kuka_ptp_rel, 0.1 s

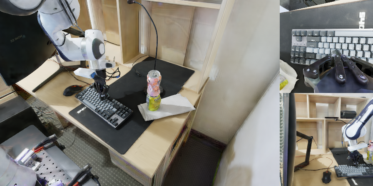R joints -17 29 30 -122 -30 127 38, 481 73 59, -25 -21 -94, 7 97 -24, 1. Camera 96 -457 623, 62 44 -65, 58 -81 0

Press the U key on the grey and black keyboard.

PTP_REL {A1 0.44, A2 0.21, A3 -0.07, A4 0.21, A5 -0.02, A6 0.01, A7 0.32}
GRIP(0.2)
